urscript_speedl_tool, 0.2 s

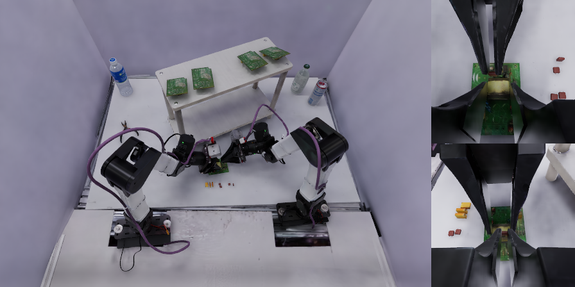R 45 879 441, -96 22 -17, -16 5 99, 7. L 23 905 431, 90 42 16, 18 -1 -98, 27. Camera 941, 1 86 51, 100 -1 0

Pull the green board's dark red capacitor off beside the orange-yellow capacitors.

speedl(in_tool([0.045, 0.012, -0.006, -0.03, 0.04, -0.11]), a=5) # right
rq_move(249) # right
speedl(in_tool([0.000, -0.002, 0.004, -0.03, 0.02, 0.00]), a=5) # left
rq_move(221) # left
